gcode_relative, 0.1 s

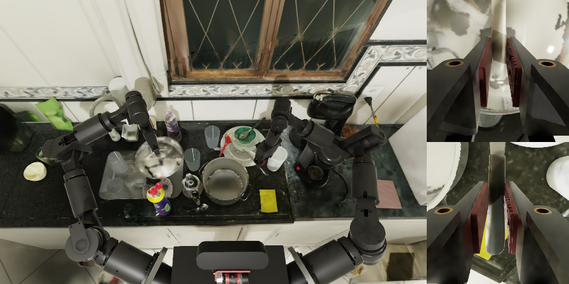R 417 -177 185, 4 3 -100, 57 -82 0, 14. L 461 310 249, -1 0 -100, -90 -43 1, 13. Camera -86 34 1227, 52 1 -86, 0 -100 -1

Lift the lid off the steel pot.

T1 G91 G1 X0.0 Y0.0 Z0.0 A0.0 B0.0 C0.0 S0.0
T2 G91 G1 X0.0 Y0.0 Z0.0 A0.1 B0.0 C0.0 S0.0
